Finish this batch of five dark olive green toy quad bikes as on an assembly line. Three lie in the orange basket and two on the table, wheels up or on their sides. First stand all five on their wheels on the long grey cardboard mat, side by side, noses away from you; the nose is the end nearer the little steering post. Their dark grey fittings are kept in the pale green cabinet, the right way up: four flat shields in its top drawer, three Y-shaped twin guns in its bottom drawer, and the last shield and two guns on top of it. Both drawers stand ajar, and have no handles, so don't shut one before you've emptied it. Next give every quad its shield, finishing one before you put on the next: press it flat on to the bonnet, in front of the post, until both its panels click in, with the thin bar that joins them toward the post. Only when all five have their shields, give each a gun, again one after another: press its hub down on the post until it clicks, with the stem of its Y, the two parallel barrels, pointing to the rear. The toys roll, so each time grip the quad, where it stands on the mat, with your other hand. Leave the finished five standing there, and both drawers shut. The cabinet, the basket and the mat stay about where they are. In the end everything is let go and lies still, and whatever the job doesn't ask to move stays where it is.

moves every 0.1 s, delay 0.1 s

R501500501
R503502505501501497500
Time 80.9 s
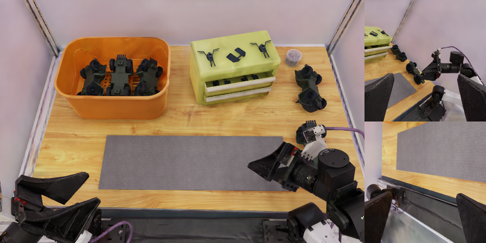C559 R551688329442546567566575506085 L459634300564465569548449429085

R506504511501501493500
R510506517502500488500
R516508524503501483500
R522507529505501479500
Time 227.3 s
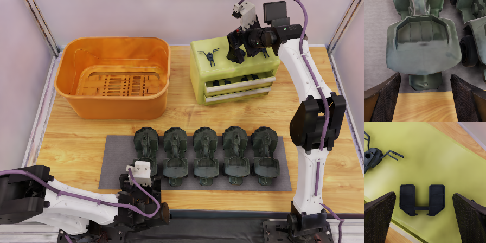C559 R545689435444561556572501570076 L471733338505541591600502494067

R499511501
R500510501
R500510500
R500509500
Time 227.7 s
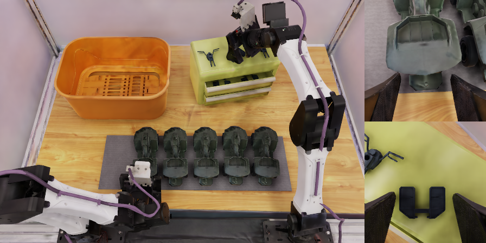C559 R544690435444561556572501570076 L471733338505541591600502494067

R500509500
R500509500
R500508500
R500508500
R500508500
R500508500
R500507500
R500508500
R500507500
R500507500
R500506500
R500503499
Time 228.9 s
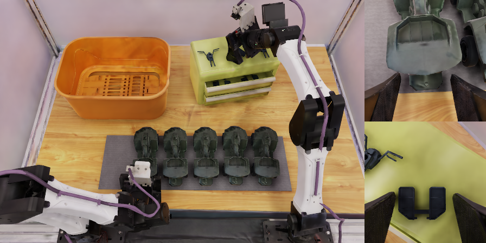C559 R544691435445562556572501570076 L471733338505541591600502494067

R500502499
R500502499
R500502499
R500502499
R500502499
R500502499
R500502499
R500502499
R500502499
R500502499
R500502499500500500472 L500500500500500499462
R500502499500500500472 L500500500500500499462
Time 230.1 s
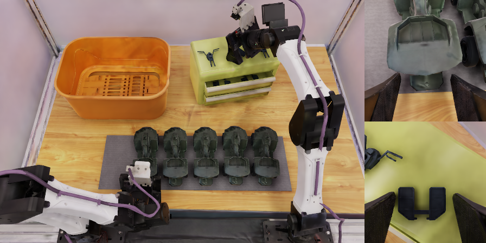C559 R544691435445562556571501570070 L470733338504541591600503494056

R500502499499500500480 L500500500500500499473
R501502498499500500487 L501500500500500499487
R501502498499501499487 L501500500500500500487
R501502498499501499487 L501500500500500500487
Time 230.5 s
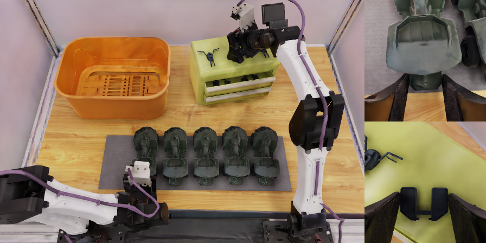C559 R544691436444561556571501570063 L470733338504540591600502494043

R505493494
R509484491
R507475485
R505466479498503499490
R492460472499506499490
R484454468500509499490
R478452470502510500490
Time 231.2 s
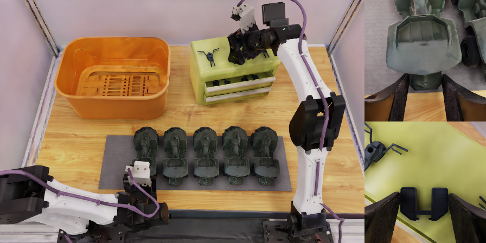C559 R544690430447567552573504569063 L470733338504540591600502494043

R471451472505511501490
R472453474506513501490
R473458475506516501490
R471460476507516501490
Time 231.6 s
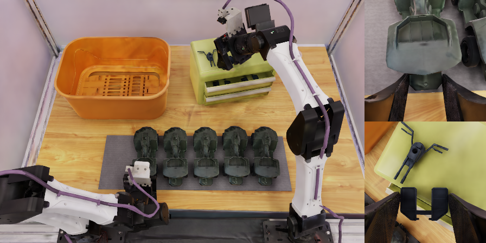C559 R532686420452570553576505564063 L470733338504540591600503494043

R470463476508517502490
R471464477509517502490
R471466480511518503490
R470467484512518504490
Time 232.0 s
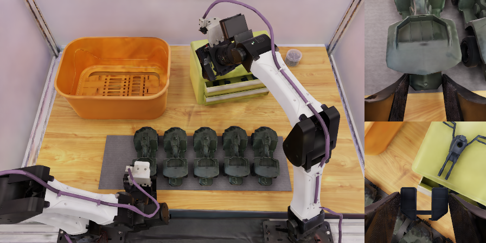C559 R520687409459574554582503558063 L470733338504540591600503494043

R470468485513519505490
R481465495513516506490
R481467496514516507490
R480468496514517507490
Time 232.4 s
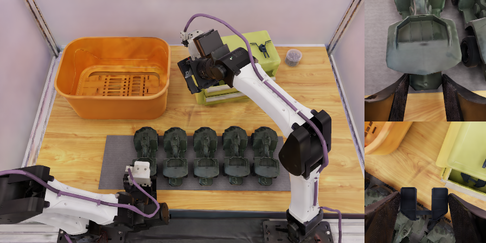C559 R511690401467575557586500551063 L470733338504540591600503494043

R474472491514518507490
R477468495514514508490
R475472495513514508490
R477477498513516508490
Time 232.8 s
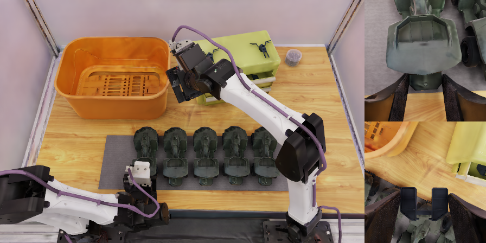C559 R503692394472574561590497544063 L470733338504540591600503494043

R472482496512517508490
R476483499511514507490
R472492498510514506490
R472496500510516506490
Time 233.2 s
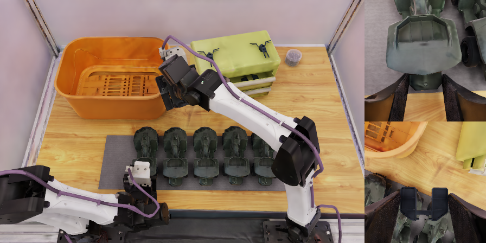C559 R496694389477572566593496537063 L470733338504540591600503494043

R468497499511517507490
R472488501511514508490
R471485502511514508490
R470483504512516509490
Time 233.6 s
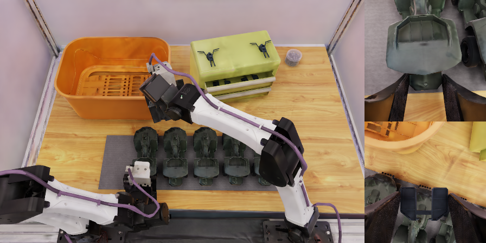C559 R488702384484572568595494529063 L470733338504540591600503494043

R466487503512518508490
R474489500510514507490
R477494498509513505490
R483492501509514505490
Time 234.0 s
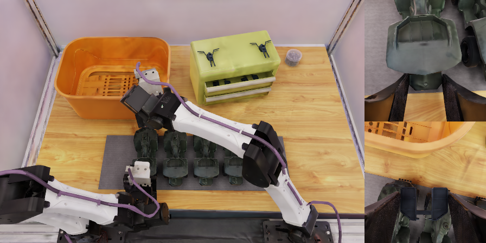C559 R478707381489570571598494521063 L470733338504540591600503494043

R481488506510515506490
R480489504510513506490
R487487503509511505490
R492486504508509505490
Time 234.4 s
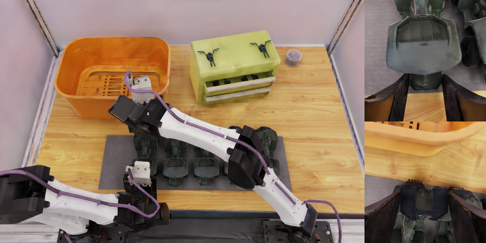C559 R472711379494568573599494514063 L470733338504540591600503494043

R495483507508509505490
R495482508509508505490
R494483508509507505490
R494486506509506504490
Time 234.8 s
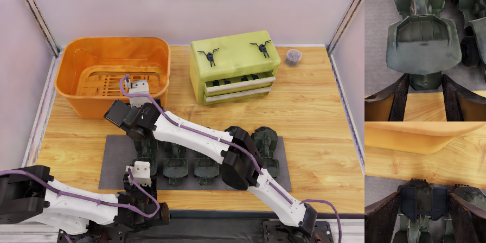C559 R471713379496568574599494510063 L470733338504540591600502494043

R492485506508506505490
R492485507508506505490
R493483508508506505490
R496480508509505505490
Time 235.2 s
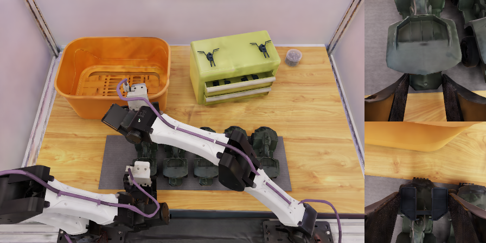C559 R469716378498568573599494509063 L470733338504540591600502494043

R497477508509505505490
R497475508509505505490
R497476508509505505490
R497476508508504505490
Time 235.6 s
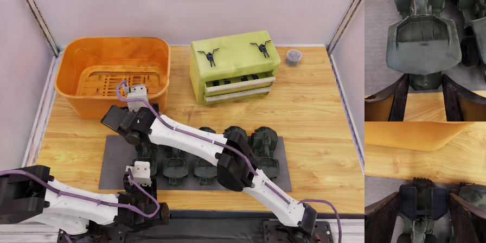C559 R469716379498567574600494507063 L470733338504540591600502494043

R497478508508504505490
R497481506506503504490
R498485505504502503490
R498489503503501503490
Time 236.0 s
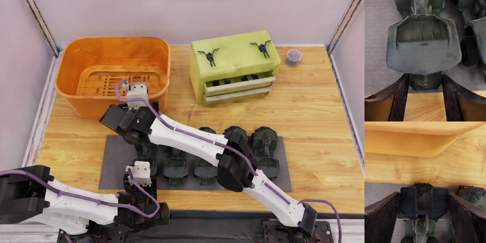C559 R468711380498562578600497504063 L470733338504540591600502494043

R500497501
R501503499
R501503499
R501503499
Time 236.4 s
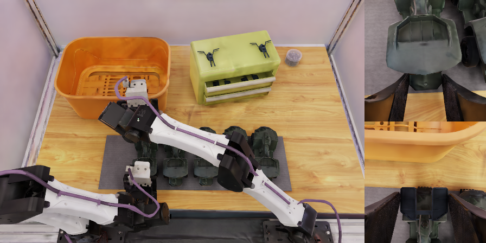C559 R468710381498561579600498503063 L470733338504540591600502494043

hold
hold
R500497499
R500496499
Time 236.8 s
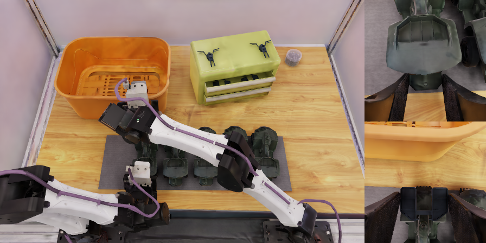C559 R469711381499561579600497503063 L470733338504540591600502494043

R500496499
R499495499
R499494499
R499494499
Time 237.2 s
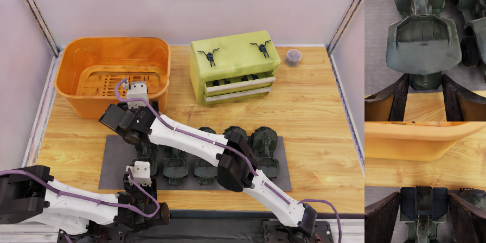C559 R469712381499562579600497503063 L470733338504540591600503494043

R499499498
R499505497499501501490
R499511497
R498517496
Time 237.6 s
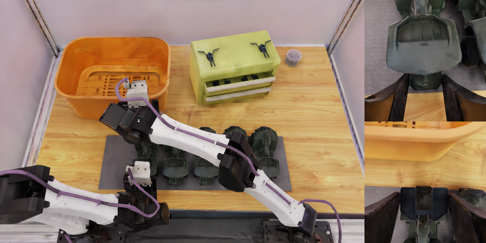C559 R469711380499561579600498503063 L470733338504540591600503494043

R499517497
R499516498
R498512499
R498511500
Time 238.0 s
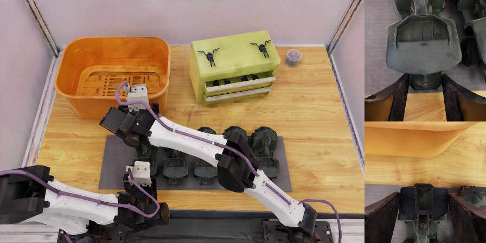C559 R469715380500562578600497503063 L470733338504540591600503494043

R498511500
R497510500
R498509500
R498507500
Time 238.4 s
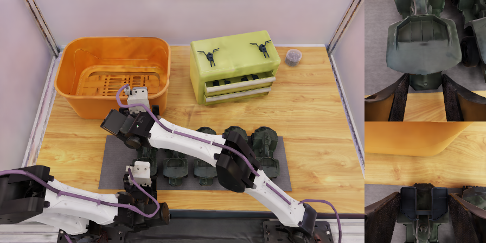C559 R469718380500562578600497503063 L470733338504540591600503494043

R498505499
R499503500
R499503500
R499503500
R499503500
R499503500
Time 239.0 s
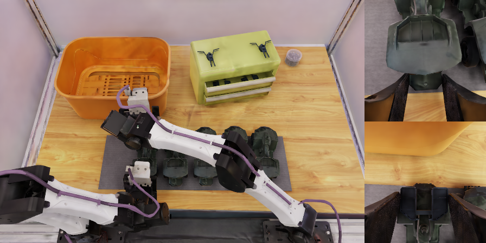C559 R469718380499562579600497503063 L470733338504540591600503494043

R499503500
R499503500
R499503500
R499502500
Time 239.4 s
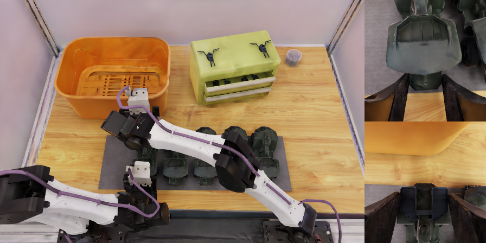C559 R469718380500562579600498502063 L470733338504540591600503494043

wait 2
R499504500
R499508500
R499509500
R499512500
R499512500
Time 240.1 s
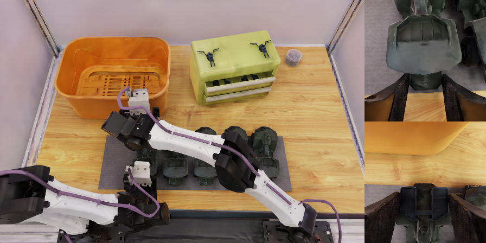C559 R469719380500562579600498502063 L470733338504540591600502494043

R499514500
R499514500
R499513500
R499510500
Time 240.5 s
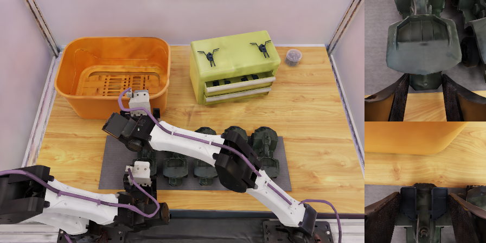C559 R469720380499561579600499502063 L470733338504540591600502494043

R499510500
R499510500
R499510500
R499510500
R499509500
R500509500
R500509499
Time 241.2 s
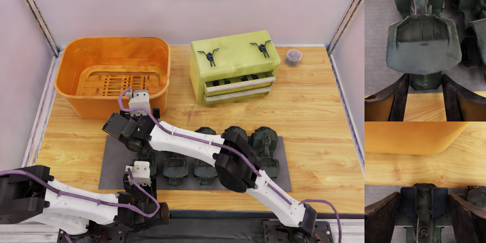C559 R468720380499561579600499502063 L470733338504540591600502495043

R500509499
R500509499
R500509499
R500509500
R500509499
R500509499
R500509499
R500504499
R500500499
R500500499499500499520
R500500499499500499520
R500501499499500499517
hold
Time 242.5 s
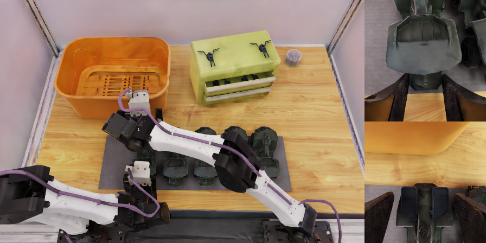C559 R468720380498561579600500502082 L470733338504540591600502495043

hold
hold
R502498500
R502496500
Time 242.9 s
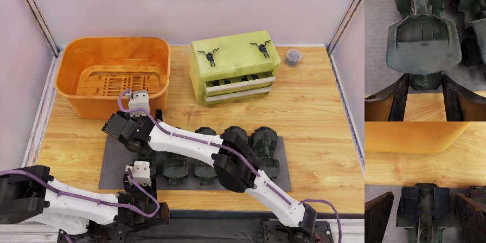C559 R468721380499562579600499502082 L470733338504540591600502495043

R502496499
R502485500
R502474500
R503466501500499499500
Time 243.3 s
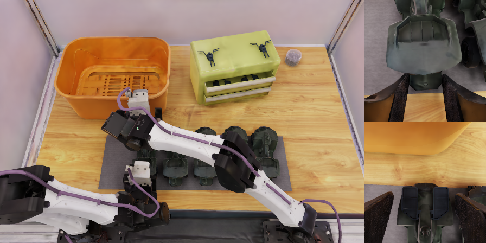C559 R468718380499562579600499502082 L470733338504540591600502495043

R507464501
R518473503499493494500
R527479506498489491500
R538483511497482488460 L500500500500500499525
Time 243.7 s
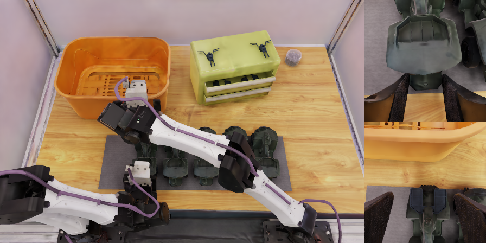C559 R469711379498563578600496506082 L470733338504540591600502495043

R541470519499478491460 L500500500500500500525
R541460525501475494465 L500500500500500500521
R538458527502473496492
R535464523502471495495 L499495493
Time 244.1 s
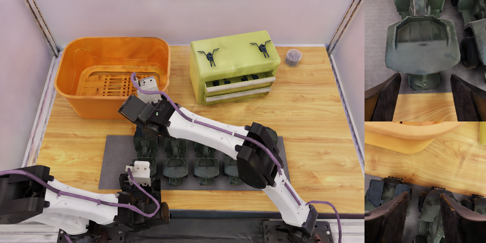C559 R484708383492568573596485525037 L471733338504540591600502495066

R535472519501470493500 L498490487
R523480513501476495500 L498490488
R524480513501476495500 L492487486
R527480513502475495500 L486484485500496503500
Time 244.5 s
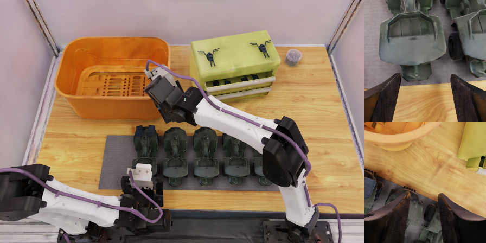C559 R495704388483572568587479544037 L473730334508541591600499492066

R523482509502479496500 L487485487501497503500
R529479511503478496500 L495482488501495502500
R532477514503476496500 L500483488501494503500
R526482510503479497500 L502486489501495504500
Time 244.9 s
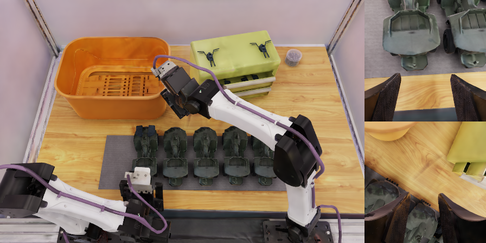C559 R503702390476575561575475561037 L475724329508541591600498492066

R528482511503479497500 L512494495501494503500
R527484509503479496500 L517502502501492504500
R526487506502479495500 L523506504501493504500
R528487506502478495500 L529510509501493503500
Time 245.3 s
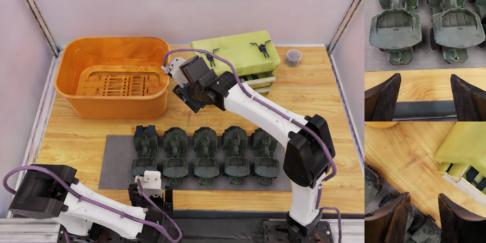C559 R512700394470577556564472572037 L484723327504540591600500495066

R531488506502478494500 L530514513500493502500
R532489506501478494500 L533516517500493502500
R537489506501475493500 L524513513501496503500
R540489508501472492500 L512507508501498503500
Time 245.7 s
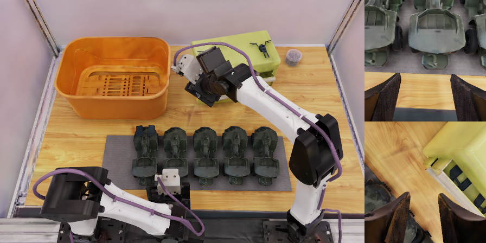C559 R522700398467580550549470582037 L494727331498541591600499503066

R542487510502469492500 L501503504
R541484512503468493500 L497500504501499503500
R536484514504466494500 L497500504501499503500
R533489514504465493500 L496500504501499503500
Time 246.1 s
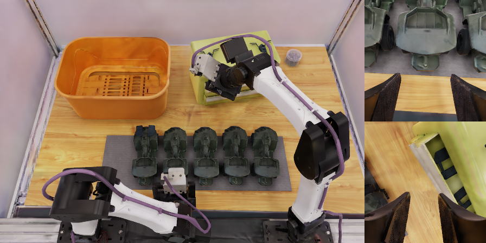C559 R537697402464584541527467591037 L495728331498541591600499503066

R520497509502472495500 L496500503501499503500
R517505508501474495500 L496501503501500503500
R514508506500476496500 L497500502501500503500
R515504508500477497500 L497500501
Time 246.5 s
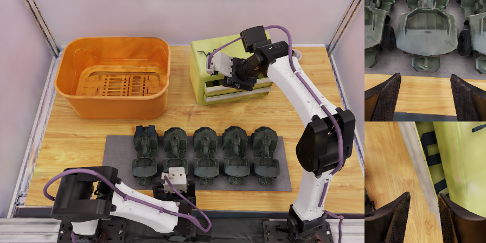C559 R544697406461586533504465594037 L495728331497541591600500503066

R512501507501482499500 L498499501
R510503506501485499500
R505506503500487500500
R503507504500489501500
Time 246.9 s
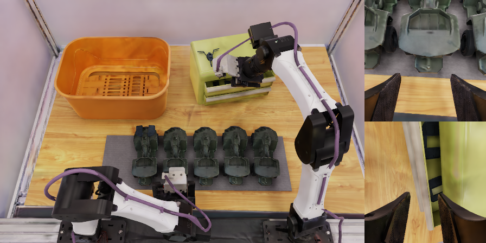C559 R549698409461587529492465593037 L494728331496541591600502503066

R503507504500490502500
R504507504501491502500
R505505505501492502500
R504505505501492502500
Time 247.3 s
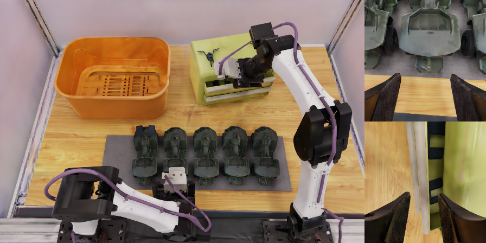C559 R550700410460588526485465593037 L494728331496541591600502503066

R502505504500493502500
R501503503500494502500
R500500502501495503500
R499499501501496503500
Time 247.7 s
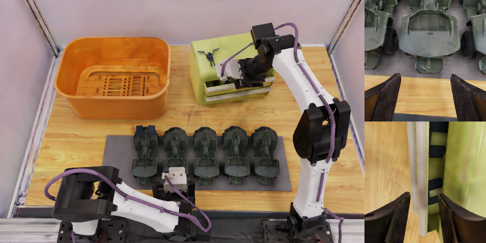C559 R551702411461589525481466592037 L494728332496540591600502503066

R499499500501497504500
R499499500500497504500
R500499500500498503500
hold
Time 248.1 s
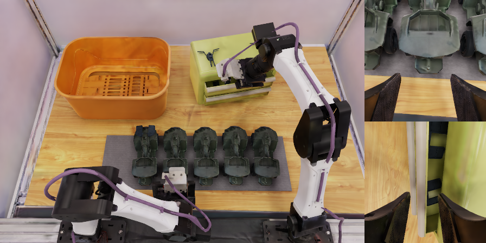C559 R551702411458588524480465592037 L494728332496540591600502503066

hold
R498500499
hold
hold
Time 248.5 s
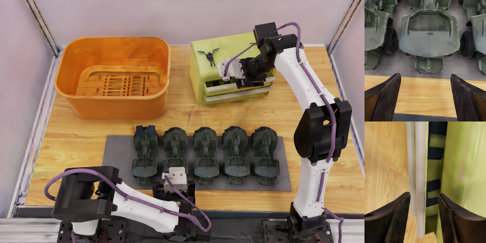C559 R551702411457587524480465591037 L494728332496540591600502503066

hold
R500505500
R499510500500501500500
R500514501
R499516501
R500508503
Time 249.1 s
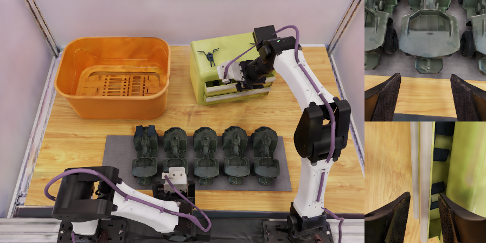C559 R551706410457588522480467592037 L494728332496540591600502503066

R499506504503502500500
R500504504503502500500
R500505504503502500500
R501504504503502500500
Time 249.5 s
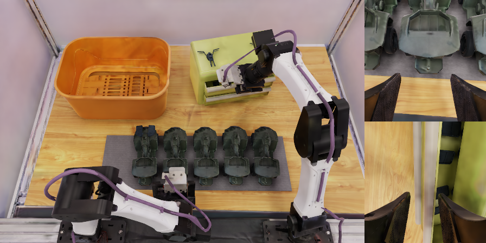C559 R551709411457588522480467592037 L494728332496540591600502503066

R500504504503502500500
R500504503503502500500
R501501503502502500500
R501499502502502500500
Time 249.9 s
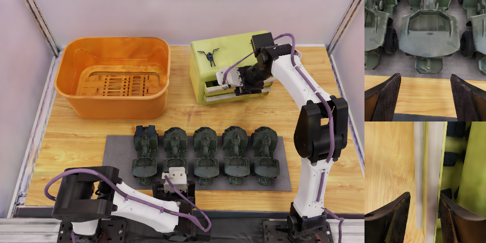C559 R551712411457588522480467592037 L494728332496540591600502503066

R501496502502502500500
R501496502502502500500
R501497502
R501496501
R501497501
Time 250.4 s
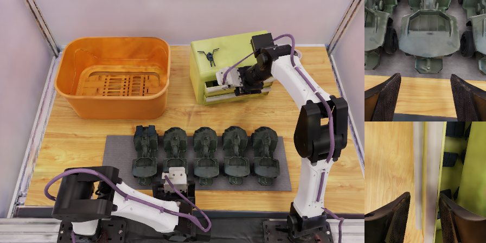C559 R551712412457587523480466592037 L494728332496540591600502503066

R501496500
R501495501
R501494500
R501495500
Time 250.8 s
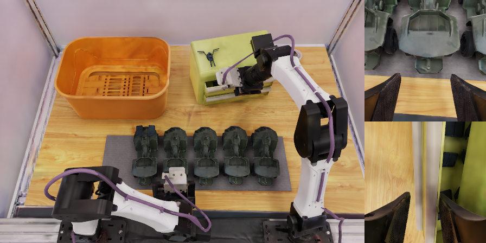C559 R551712412457587524481466592037 L494728332496540591600502503066

R501496500
hold
hold
hold
